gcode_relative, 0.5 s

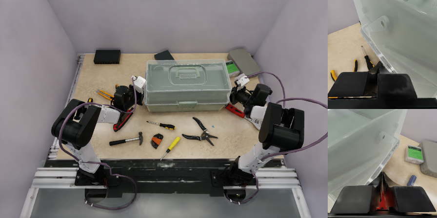R 420 -324 84, 80 52 -30, 57 -82 8, 0. L 419 114 72, 80 -51 -31, -54 -84 -3, 0. Camera -109 12 864, 48 0 -88, 0 -100 0

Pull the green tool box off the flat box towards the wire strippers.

T1 G91 G1 X-11.7 Y-2.6 Z-0.7 A-0.4 B0.1 C-1.2 S0.0
T2 G91 G1 X-11.7 Y1.3 Z-0.6 A0.2 B0.1 C0.3 S0.0
